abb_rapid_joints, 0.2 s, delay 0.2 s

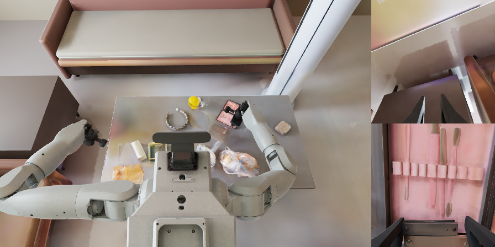R joints -32 -43 41 72 13 -38 67, 639 -339 16, 10 19 -98, 88 -47 0, 65. L joints 46 91 -71 -107 -18 -1 64, 422 558 152, 7 15 -99, -92 38 0, 18. Camera -168 -16 1382, 50 1 -86, 0 -100 -1
T_ROB_R: MoveAbsJ [-32.5,-43.4,41.2,71.9,13.0,-37.7,67.0], vmax, fine, tool0;
T_ROB_R: g_MoveTo 65.4;
T_ROB_L: MoveAbsJ [45.6,91.4,-71.2,-106.9,-18.3,-0.6,64.3], vmax, fine, tool0;
T_ROB_L: g_MoveTo 17.6;

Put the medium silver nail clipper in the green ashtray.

T_ROB_R: MoveAbsJ [-32.5,-43.4,41.3,72.0,12.9,-37.7,67.1], vmax, fine, tool0;
T_ROB_R: g_MoveTo 15.2;
T_ROB_L: g_MoveTo 17.5;
